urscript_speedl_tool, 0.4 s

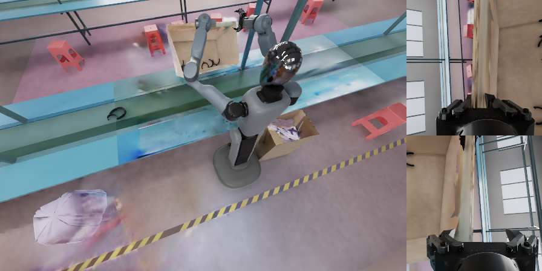R 233 528 1282, -49 26 83, -2 -96 29, 90. L -30 581 1317, -13 43 89, 7 90 -42, 19. Camera 1150, 0 89 46, 100 0 0

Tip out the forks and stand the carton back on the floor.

speedl(in_tool([-0.002, 0.001, -0.001, 0.00, 0.00, 0.00]), a=5) # right
rq_move(35) # right
speedl(in_tool([-0.003, 0.003, 0.002, 0.00, 0.00, 0.00]), a=5) # left
rq_move(255) # left
